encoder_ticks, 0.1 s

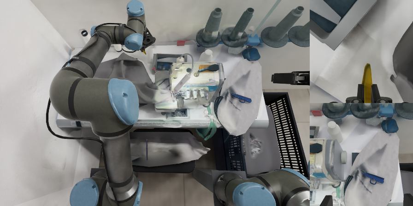R joints -73 -55 -111 -78 84 15, 374 -367 593, 47 0 -88, 0 -100 0, 88. L joints -93 -133 -71 -60 93 140, 764 139 240, 8 4 -100, -60 80 -2, 12. Camera 146 7 1041, 32 6 -95, 1 -100 -6
1214,1427,780,1159,2999,2217,88,987,534,1238,1368,3102,3636,12

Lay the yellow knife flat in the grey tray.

1214,1427,780,1159,2999,2217,88,970,549,1260,1320,3080,3834,0
